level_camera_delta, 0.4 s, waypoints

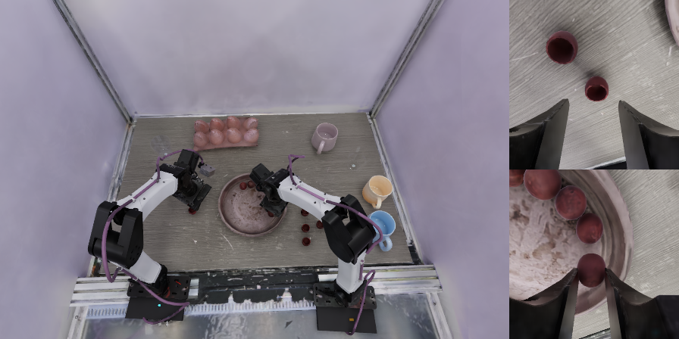R 70 943 375, 13 97 22, 83 1 -56, 30. L -231 936 403, 10 98 19, 84 2 -54, 55. Camera 1002, 0 86 50, 100 0 0

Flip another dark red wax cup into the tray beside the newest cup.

R502500500500500498494 L497501492495499502499
